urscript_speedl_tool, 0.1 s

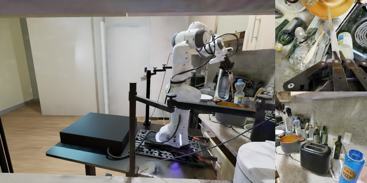R 786 130 1230, 48 87 -6, -35 26 90, 4. Camera 687, 0 23 97, 100 0 0

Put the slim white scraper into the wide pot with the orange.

speedl(in_tool([-0.043, 0.144, 0.189, 0.32, 0.48, 0.13]), a=5)
rq_move(255)
